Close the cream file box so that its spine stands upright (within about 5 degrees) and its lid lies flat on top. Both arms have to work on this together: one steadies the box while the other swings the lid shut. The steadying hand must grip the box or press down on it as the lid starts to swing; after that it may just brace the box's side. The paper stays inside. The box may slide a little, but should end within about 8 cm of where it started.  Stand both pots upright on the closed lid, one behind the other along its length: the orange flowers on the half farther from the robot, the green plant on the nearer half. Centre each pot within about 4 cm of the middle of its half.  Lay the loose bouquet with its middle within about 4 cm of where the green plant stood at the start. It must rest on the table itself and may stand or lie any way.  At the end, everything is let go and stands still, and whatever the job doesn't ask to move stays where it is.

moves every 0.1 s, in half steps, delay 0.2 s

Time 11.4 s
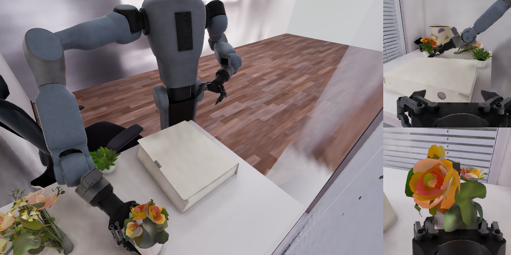C539 R471643303573550453446499416068e388543393 L515613432452532418413500550103e539585585

R507480507
R509462508e491466504
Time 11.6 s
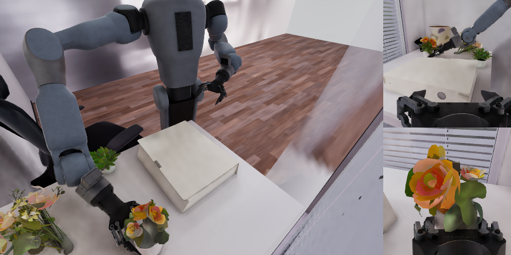C539 R472643303573550453447499415068e387542393 L515613432452532418413500550103e539585585

R508450510e486460508
R510452510
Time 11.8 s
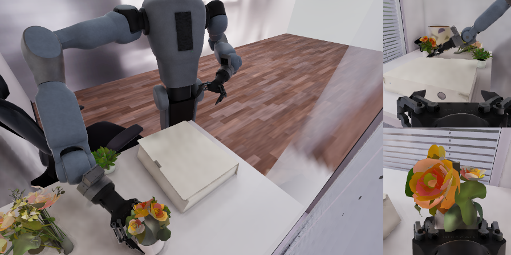C539 R473639305573550453446499416068e386539394 L515613432452532418413500550103e539585585

R509464508
R503482505
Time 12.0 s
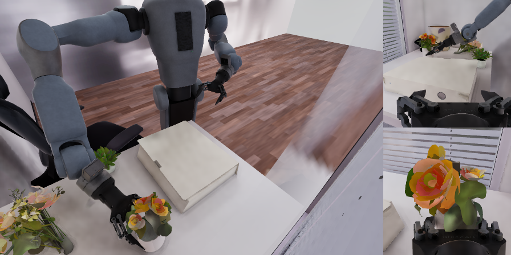C539 R473635305573550453446499416068e385537394 L515613432452532418413500550103e539585585

R500492500
R496498497
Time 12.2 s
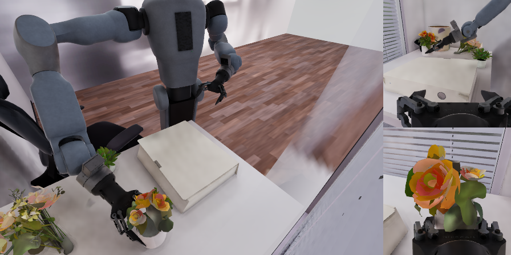C539 R474633306573550453447499415068e384535395 L515613432452532418413500550103e539585585

R496498497
R496498497
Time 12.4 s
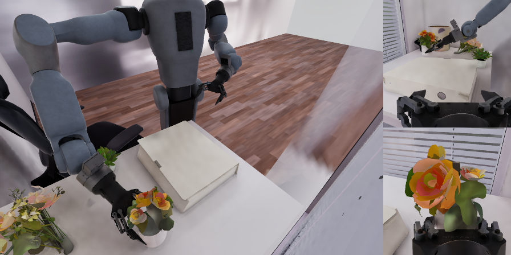C539 R474633306573550453447499416068e384535395 L515613432452532418413500550103e539585585

R496498497
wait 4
R505488507
R509474516
R526454537
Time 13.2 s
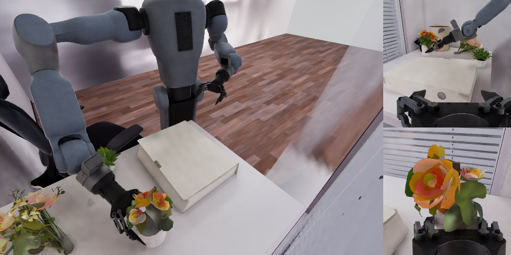C539 R474632306572550453446499416068e383534396 L515613432452532418413500550103e539585585

R536444556
R554442579
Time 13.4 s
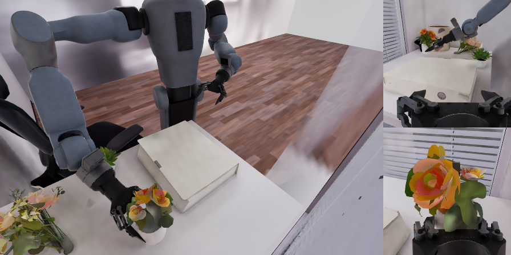C539 R475628308572551452446498416068e381532398 L515613432452532418413500550103e539585585

R562448595
R571460607502494498490
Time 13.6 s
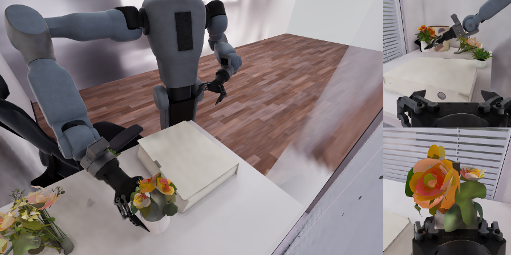C539 R478622314572550452445498416068e377529401 L515613432452532418413500550103e539585585

R573470607
R573482607
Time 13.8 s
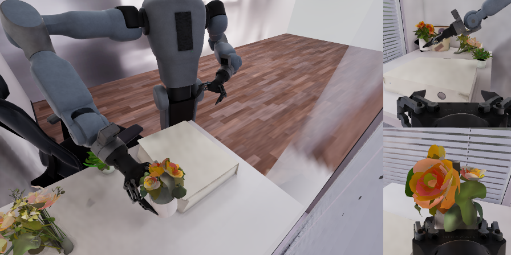C539 R486618326572551453446498416068e374528404 L515613432452532418413500550103e539585585

R573490607
R573498609e505512493
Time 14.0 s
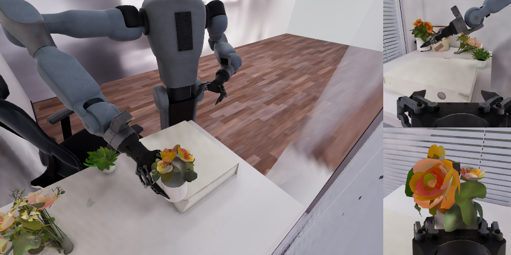C539 R491616333572550453446498416068e373527404 L515613432452532418413500550103e539585585

R573502611e515514485
R565516600
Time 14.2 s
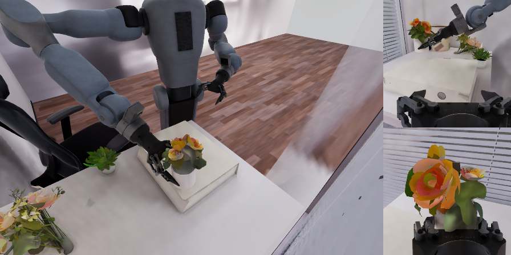C539 R497616343572551452446498416068e374528404 L515613432452532418413500550103e539585585

R557526586502498498490
R533534551
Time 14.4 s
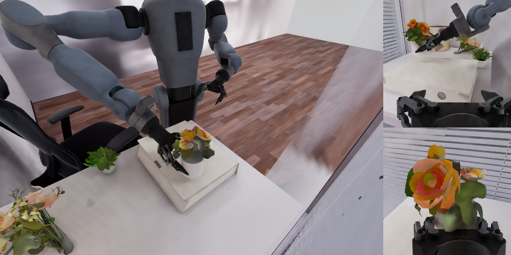C539 R504617352572550453446498416068e376529402 L515613432452532418413500550103e539585585

R519536530
R505528507
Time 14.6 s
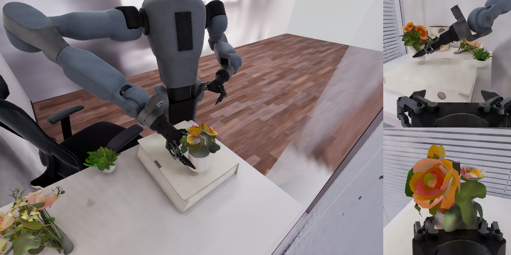C539 R508621359573551453446499416068e380530398 L515613432452532418413500550103e539585585

R502524502
R500512498500500500536
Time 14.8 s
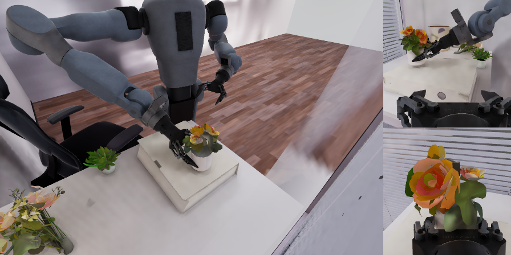C539 R508623360573551454446500416068e381531398 L515613432452532418413500550103e539585585

R500506500500500500536
R500504500500500500532
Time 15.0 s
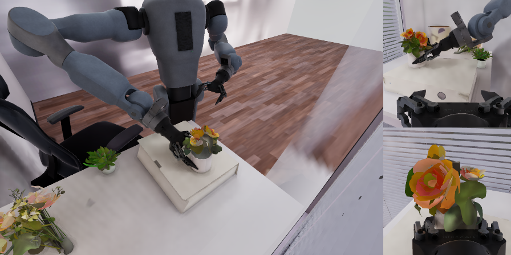C539 R508624359573550453446500416080e382532397 L515613432452532418413500550103e539585585

R502504502500500500514
hold
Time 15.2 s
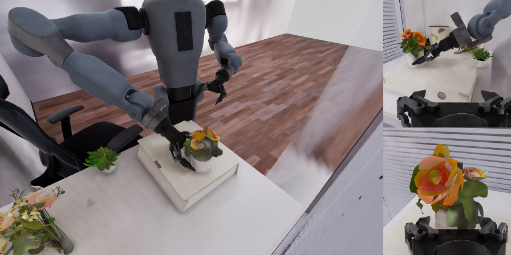C539 R508625359573550453446500416102e382532397 L515613432452532418413500550103e539585585

hold
hold
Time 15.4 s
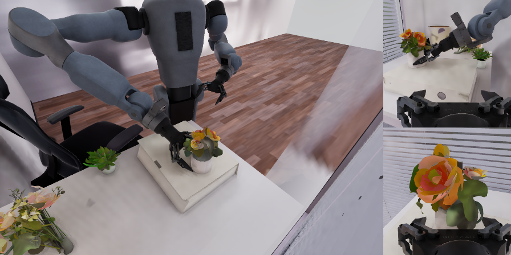C539 R508625359573550453446500416103e382532397 L515613432452532418413500550103e539585585

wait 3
R486496508
R470494517
R447490535
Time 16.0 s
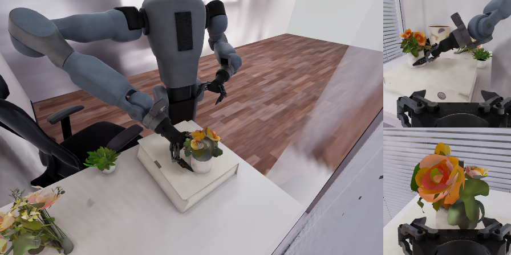C539 R507624360573550453446499416103e380532398 L515613432452532418413500550103e539585585

R432488548
R418476558
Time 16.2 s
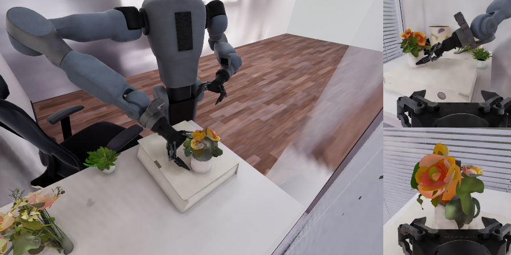C539 R500623363573550453446499416103e374532404 L515613432452532418413500550103e539585585

R411464561500502498500
R404462557499506494496
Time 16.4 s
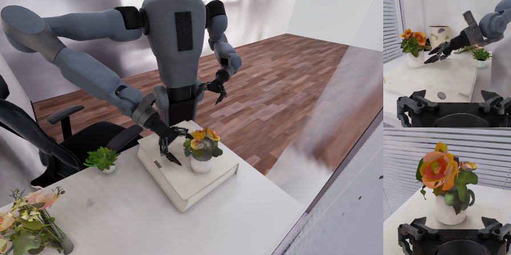C539 R494622367572551453446498416103e366532412 L515613432452532418413500550103e539585585

R400470556499508494500
R393484551499512494494
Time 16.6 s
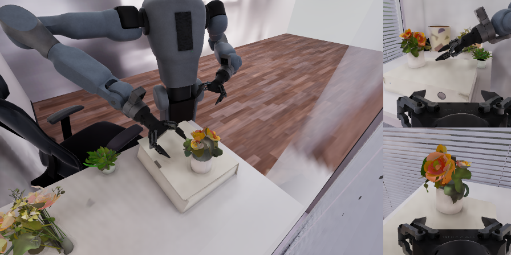C539 R484618372572549451445498416103e355535428 L515613432452532418413500550103e539585585

R393488547498514491500
R388498542497514493495
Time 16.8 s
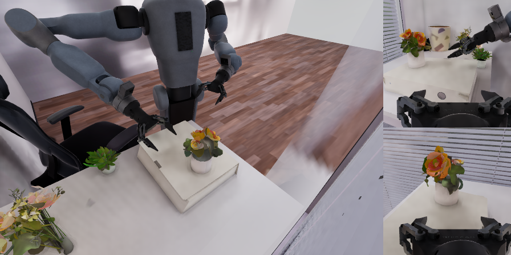C539 R473617378571547449442498418099e348539449 L515613432452532418413500550103e539585585

R387502540497514493500
R385506537497514495495
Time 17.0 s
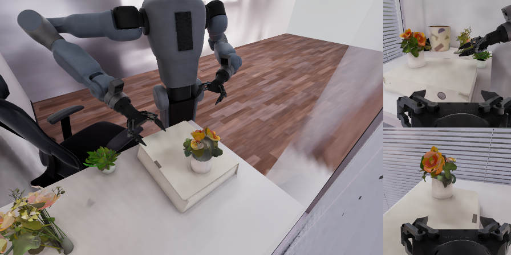C539 R462617382570545445439499421096e345540468 L515613432452532418413500550103e539585585

R382512535497514495500
R380518530497514495495
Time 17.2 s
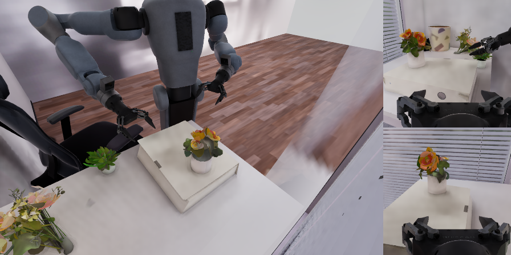C539 R448617387569541440434500425093e347536486 L515613432452532418413500550103e539585585

R377526526496514497500
R379536518496512497500e524504568
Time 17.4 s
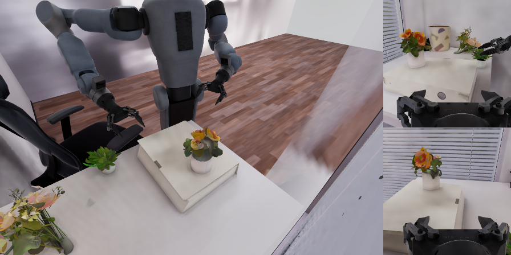C539 R440618389567539437432500427091e348534493 L515613432452532418413500550103e539585585

R379546514496512497500e520526555
R383560496495510495500
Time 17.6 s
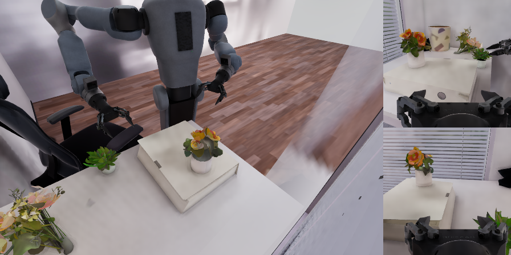C539 R429620392566538435430499429089e351534499 L515613432452532418413500550103e539585585

R390572488495506495500
R416580468e502590488
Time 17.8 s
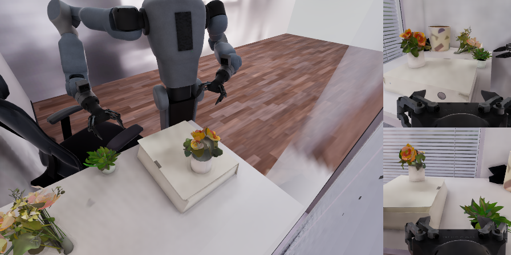C539 R415627392564533431427500432089e351538501 L515613432452532418413500550103e539585585

R441580458496502497500e508606489
R478552455494502497500
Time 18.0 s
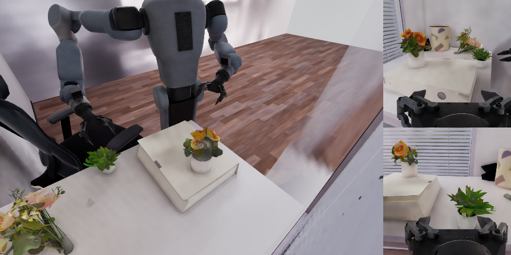C539 R409634390564534431427499432089e352545501 L515613432452532418413500550103e539585585

R499538463
R510514479e508536500
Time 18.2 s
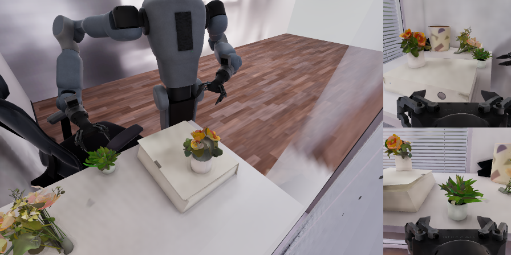C539 R406640385564531430426499432089e352552499 L515613432452532418413500550103e539585585

R505506495e510524510
R498500500
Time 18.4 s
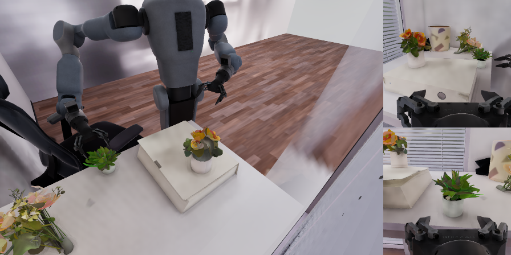C539 R408641383564531430427499432089e353556498 L515613432452532418413500550103e539585585

hold
hold
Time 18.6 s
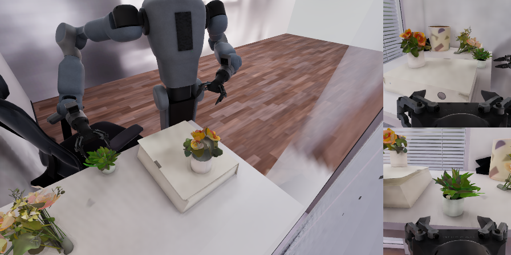C539 R407642383564531430426499432089e353558499 L515613432452532418413500550103e539585585

R511500486
R521504473
R538508458
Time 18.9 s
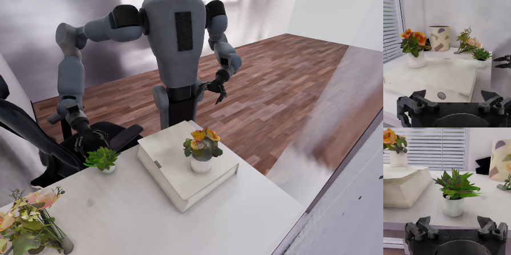C539 R407642382564531430426499432089e353558498 L515613432452532418413500550103e539585585

R550512450e509550475
R550510452e510552478
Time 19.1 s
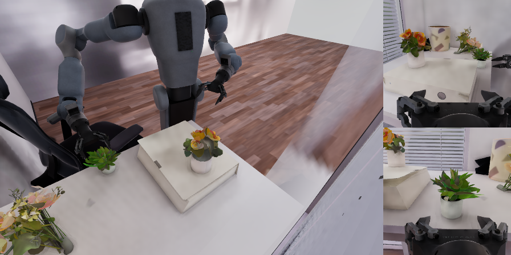C539 R412643377564532430426499432089e353562495 L515613432452532418413500550103e539585585

R543506457
R532506469
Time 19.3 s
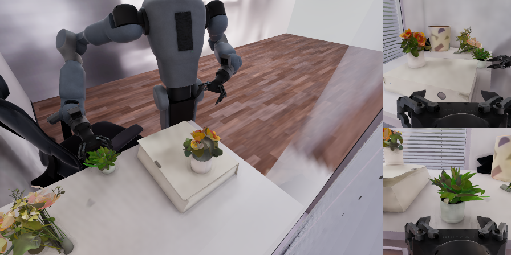C539 R416644372564531430426499432089e354567493 L515613432452532418413500550103e539585585

R525506476
R512506488502500498460
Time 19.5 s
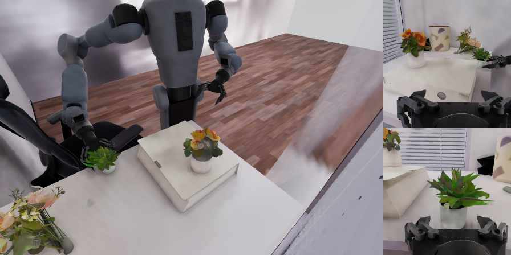C539 R419644370564531430426499432089e354569491 L515613432452532418413500550103e539585585

R505504497502500498460
R500502500500500500460
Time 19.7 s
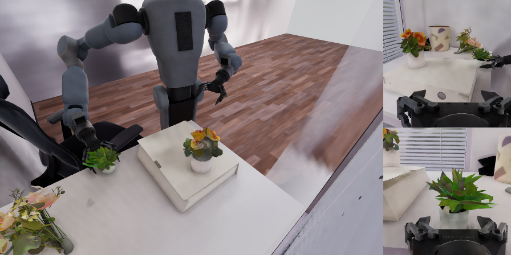C539 R420645368564531430426500432070e354570490 L515613432452532418413500550103e539585585

R502502500500500500460
R502502500500500500460
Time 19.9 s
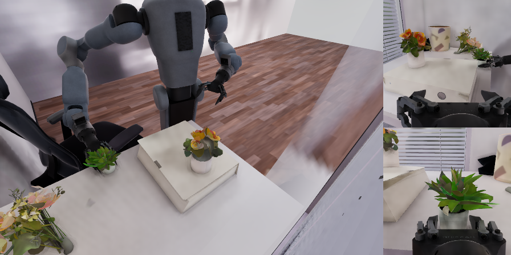C539 R420645368564531430426500432050e354570489 L515613432452532418413500550103e539585585

R502500502500500500460
R500500502500500500460
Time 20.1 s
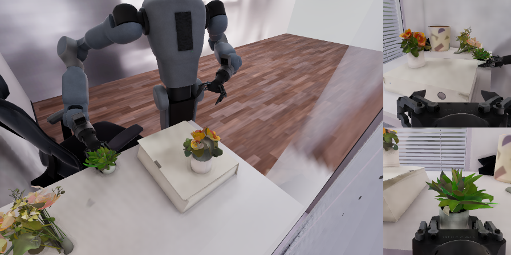C539 R420645368564531430426499432050e354570489 L515613432452532418413500550103e539585585

R504490503
R507480503
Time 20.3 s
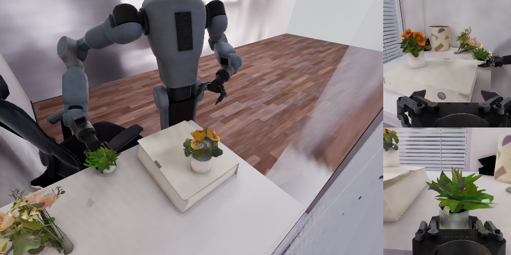C539 R420645368564531430426499432050e354570489 L515613432452532418413500550103e539585585

R511460504
R515446505
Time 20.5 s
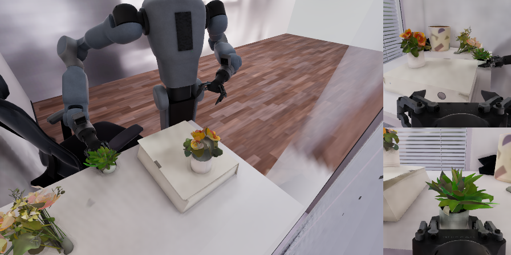C539 R421644369564532430426500432050e354569490 L515613432452532418413500550103e539585585

R515450505
R513460505
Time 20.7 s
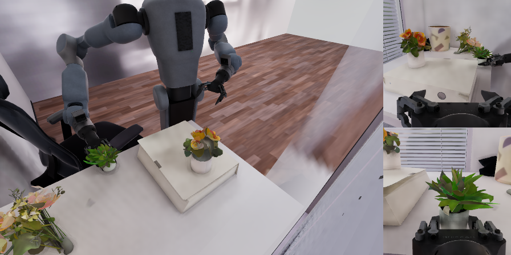C539 R422639369564532430426500432050e353566492 L515613432452532418413500550103e539585585

R508476501
R504488499
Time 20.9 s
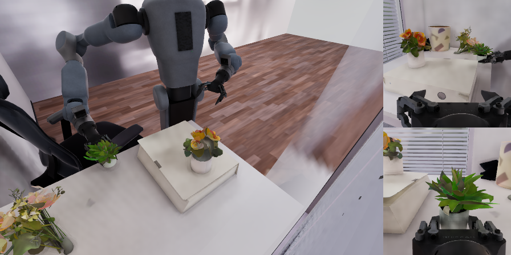C539 R423636370564532430426500432050e353565493 L515613432452532418413500550103e539585585

R500494498
R500496498
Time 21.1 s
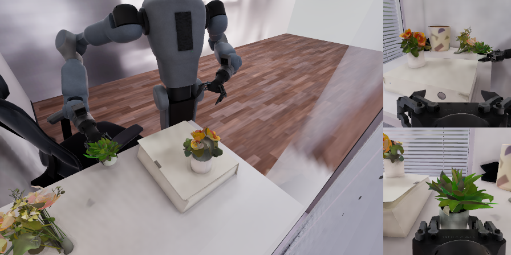C539 R424635370564531430427500432050e353564493 L515613432452532418413500550103e539585585

R500496498
R500496498
R500496498
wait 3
